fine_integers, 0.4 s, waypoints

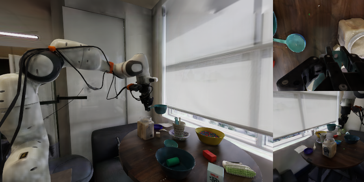R 569 87 244, 16 2 -99, -1 100 1, 22. Camera 174 -550 411, 44 89 -6, 90 -45 -1
56881,8676,24426,-134,29784,214,2200

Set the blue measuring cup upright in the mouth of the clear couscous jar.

50844,19619,20549,-91,29713,121,2
